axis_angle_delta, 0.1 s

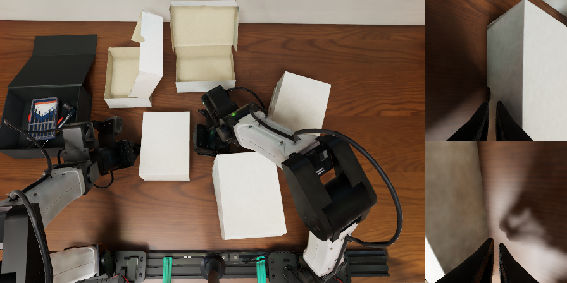R 307 31 26, -4 49 -87, -1 -87 -49, 3. L 299 199 36, 48 -48 -74, 0 -84 54, 6. Camera 66 13 790, 33 -3 -94, 1 -100 3

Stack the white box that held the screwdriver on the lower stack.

right position: 0.8 1.9 1.3; rotation: 0.91 -0.41 0.03 2.5; gripper: 0.3
left position: 0.3 -0.2 0.2; rotation: 0.28 0.03 0.96 2.3; gripper: 0.5
